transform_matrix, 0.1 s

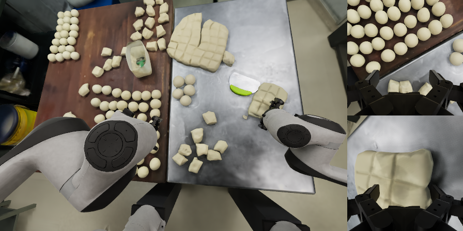R 548 -272 35, 43 -21 -88, -80 37 -48, 85. L 401 231 266, 11 18 -98, 87 -50 0, 85. Camera 368 54 763, 21 18 -96, 4 -98 -17
right matrix: -0.422 -0.796 0.433 0.548 -0.907 0.366 -0.211 -0.272 0.009 -0.482 -0.876 0.035; gripper: 0.085
left matrix: 0.484 0.868 0.107 0.401 0.849 -0.496 0.184 0.231 0.213 0.002 -0.977 0.266; gripper: 0.085

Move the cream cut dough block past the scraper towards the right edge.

right matrix: -0.414 -0.796 0.441 0.563 -0.910 0.363 -0.199 -0.284 -0.002 -0.484 -0.875 0.056
left matrix: 0.484 0.868 0.106 0.401 0.849 -0.496 0.184 0.231 0.212 0.001 -0.977 0.266
